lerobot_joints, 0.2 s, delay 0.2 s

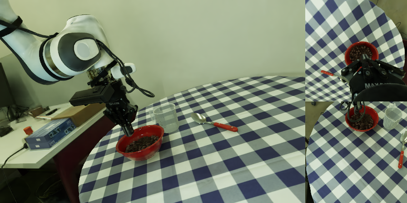R joints 12 24 -2 -132 1 156 4, 518 89 95, 0 0 -100, -9 100 0, 6. Camera 149 -384 348, 70 65 -30, 56 -76 -32
{"j1.pos": 12.1, "j2.pos": 23.5, "j3.pos": -2.4, "j4.pos": -132.5, "j5.pos": 0.8, "j6.pos": 156.4, "j7.pos": 4.2, "grip.pos": 7}

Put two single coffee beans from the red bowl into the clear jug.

{"j1.pos": 11.9, "j2.pos": 23.8, "j3.pos": -2.2, "j4.pos": -131.8, "j5.pos": 0.8, "j6.pos": 156.1, "j7.pos": 4.1, "grip.pos": 0}
